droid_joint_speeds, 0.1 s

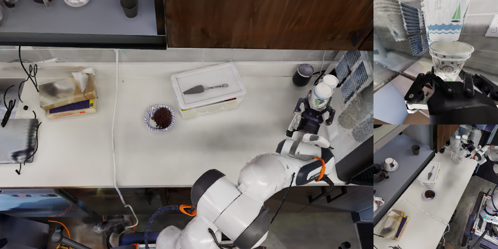R joints -37 9 -13 -123 154 119 -159, 553 -501 378, 88 -42 24, 43 90 1, 71. Camera -71 17 1384, 45 -1 -89, -2 -100 0

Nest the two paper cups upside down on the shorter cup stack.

[-0.04, 0.14, -0.01, 0.14, -0.03, -0.02, 0.05, 0.19]
